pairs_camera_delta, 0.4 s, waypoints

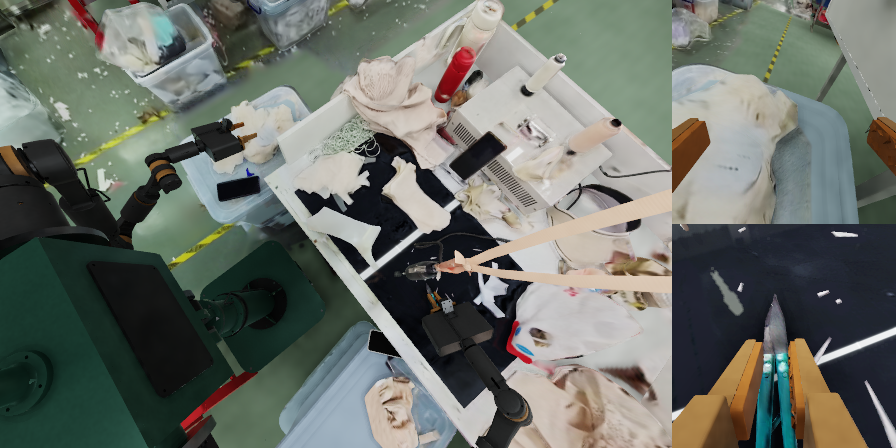R 286 216 726, -21 -50 84, 95 -30 7, 11. L -296 -310 819, 73 -49 47, 68 61 -42, 72. Camera 1228, 0 -22 -98

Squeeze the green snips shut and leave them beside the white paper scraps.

R: position x=+18 y=-14 z=+3 rotation rx=+0.0 ry=+1.5 rz=+6.6 grip=-11 | L: rotation rx=+0.0 ry=-0.1 rz=+0.0
